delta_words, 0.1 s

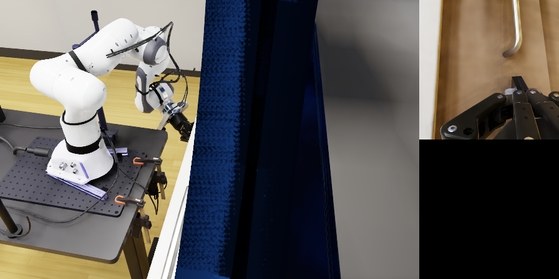R -54 1163 1245, 64 38 -67, -44 89 8, 0. Camera 1223, 0 68 74, 100 0 0

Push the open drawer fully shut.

R right 8 down 10 near 2 tipleft 1
